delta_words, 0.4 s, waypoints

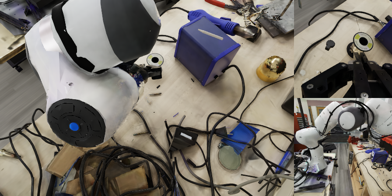R -15 448 315, 19 68 71, 98 -21 -6, 6. Camera 555, 0 89 45, 100 0 0

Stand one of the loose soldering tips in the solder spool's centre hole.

R right 27 up 12 away 44 tipaway 22 cw 14 tipleft 2 close 6
